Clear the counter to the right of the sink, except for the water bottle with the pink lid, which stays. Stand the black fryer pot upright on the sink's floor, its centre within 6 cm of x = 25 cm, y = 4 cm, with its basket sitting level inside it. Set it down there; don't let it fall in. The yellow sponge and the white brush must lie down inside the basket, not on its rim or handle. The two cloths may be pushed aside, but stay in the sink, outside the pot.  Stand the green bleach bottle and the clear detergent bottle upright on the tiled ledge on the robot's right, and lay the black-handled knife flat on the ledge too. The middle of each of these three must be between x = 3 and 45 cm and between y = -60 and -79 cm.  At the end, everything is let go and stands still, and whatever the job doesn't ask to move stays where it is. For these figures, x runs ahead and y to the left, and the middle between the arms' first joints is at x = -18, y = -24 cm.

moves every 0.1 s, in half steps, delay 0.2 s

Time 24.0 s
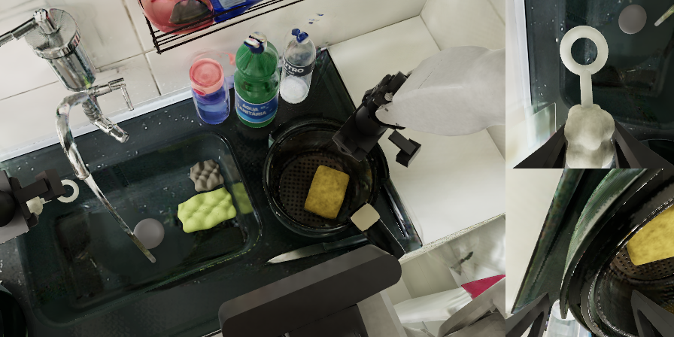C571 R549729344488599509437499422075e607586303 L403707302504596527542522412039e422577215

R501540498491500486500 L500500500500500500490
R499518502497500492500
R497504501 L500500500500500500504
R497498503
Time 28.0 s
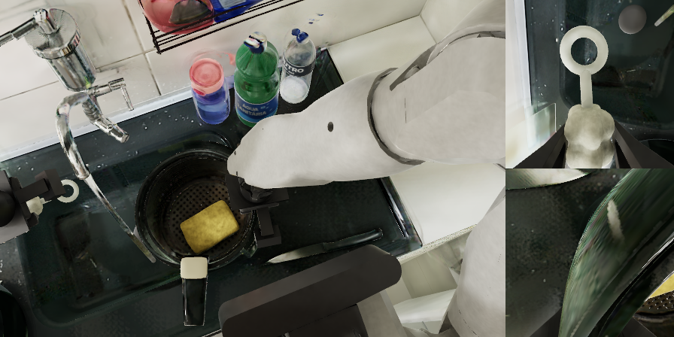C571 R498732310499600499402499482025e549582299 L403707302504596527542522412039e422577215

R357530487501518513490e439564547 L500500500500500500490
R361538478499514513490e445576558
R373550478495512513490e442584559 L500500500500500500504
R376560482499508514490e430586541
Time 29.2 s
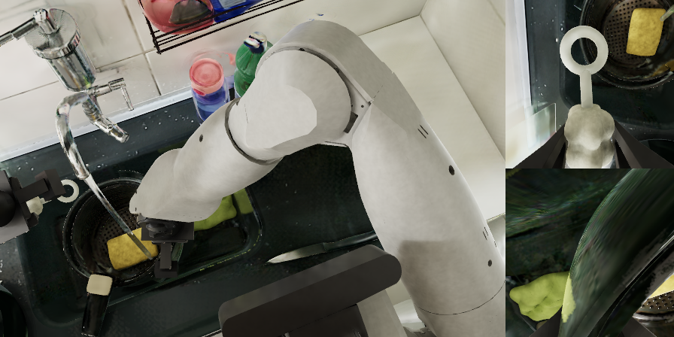C571 R458763302500600499400500498025e518619317 L403707302504596527542522412039e422577215

R462484504500502515490 L500500500500500500490
R462484504500502515490
R462484504500502515490 L500500500500500500504
R462484504500502515490
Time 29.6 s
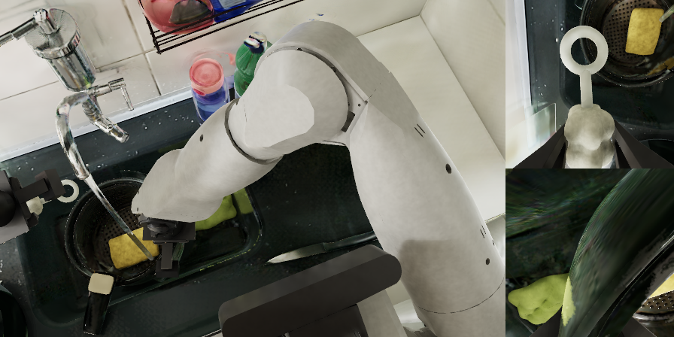C571 R458764302500600499400500499025e518620318 L403707302504596527542522412039e422577215

R471486504500502511490 L500500500500500500490
R485492505500502506490
R496498505 L500500500500500500504
hold
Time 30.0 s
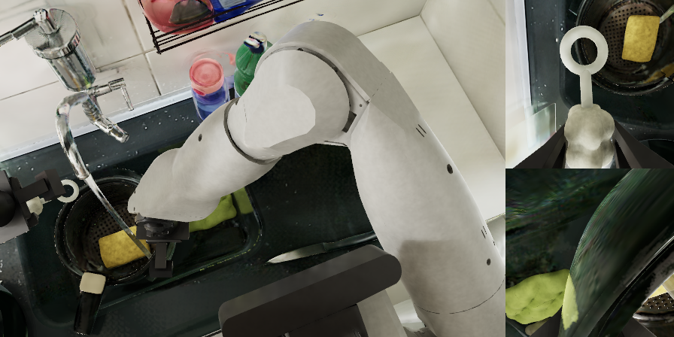C571 R454762302494600499400494499025e518619318 L403707302504596527542522412039e422577215

L500500500500500500490
hold
L500500500500500500504
hold
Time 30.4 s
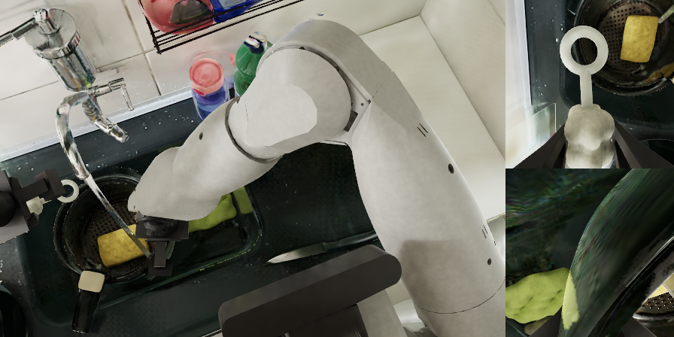C571 R453762302493600499400493499025e519619318 L403707302504596527542522412039e422577215

hold
R500506500 L500500500500500500490
R500512500
R501510498 L500500500500500500504
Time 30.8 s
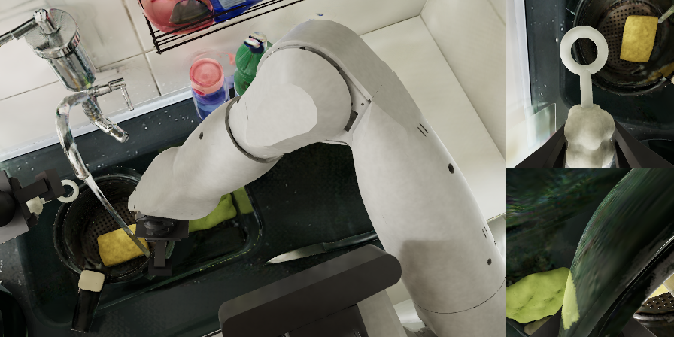C571 R453762303493600499400493499025e519619318 L403707302504596527542522412039e422577215

R499512497
R497514497
R497512497e500516511
R501512498e500516511
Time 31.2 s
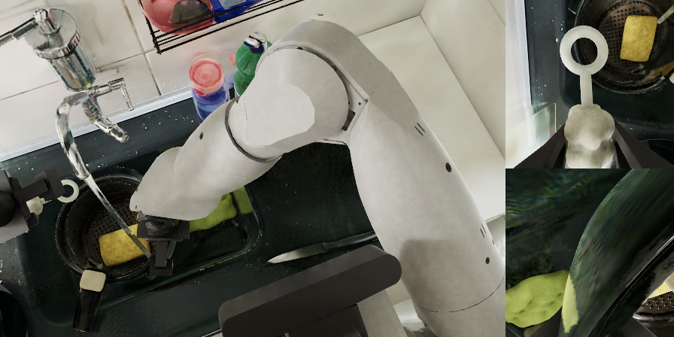C571 R453764303493600499400493500025e518621319 L403707302504596527542522412039e422577215

R501514498
R498508499
R497510501
R498512499
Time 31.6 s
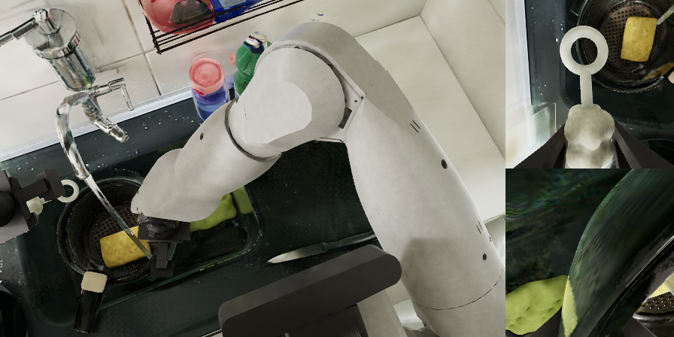C571 R454766302493600498400493500025e518623320 L403707302504596527542522412039e422577215

R498512499
R501516496
R500500500500500500490
R500500500
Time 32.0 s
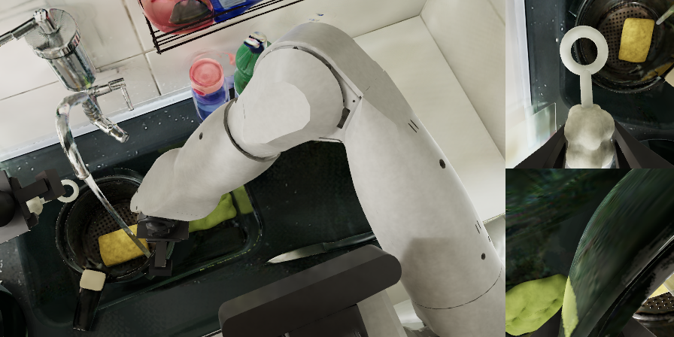C571 R452767303492600499400492500025e518624320 L403707302504596527542522412039e422577215

R501504498
R503502499
R501502496500500500524
R501504496500500500524
R503504497501500498521
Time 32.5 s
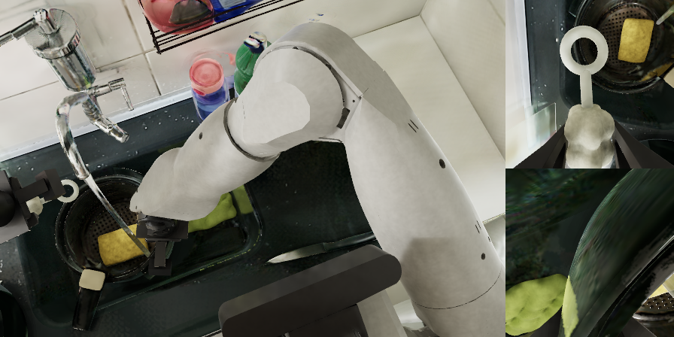C571 R452767303492600499400492500026e518624320 L403707302504596527542522412039e422577215

R519510497498500493500
R515508495
R510506497
R507506498
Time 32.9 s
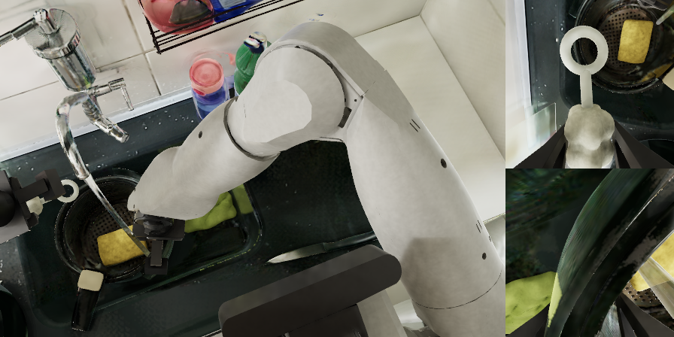C571 R450766304489599499401489501047e518624320 L403707302504596527542522412039e422577215

R507488498
R507470498
R506438500 L500500500500500500490
R501410503 L500500500500500500504
